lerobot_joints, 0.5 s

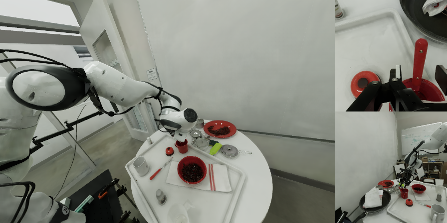R joints -11 42 -2 -99 61 127 54, 677 -10 144, 22 65 -73, 94 -34 -2, 46. Camera 304 -470 592, 55 74 -38, 71 -66 -25
{"j1.pos": -10.6, "j2.pos": 42.4, "j3.pos": -2.0, "j4.pos": -98.9, "j5.pos": 60.9, "j6.pos": 127.1, "j7.pos": 54.2, "grip.pos": 55}

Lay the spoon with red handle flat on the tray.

{"j1.pos": -9.7, "j2.pos": 46.0, "j3.pos": -1.1, "j4.pos": -95.7, "j5.pos": 61.4, "j6.pos": 128.5, "j7.pos": 53.5, "grip.pos": 55}
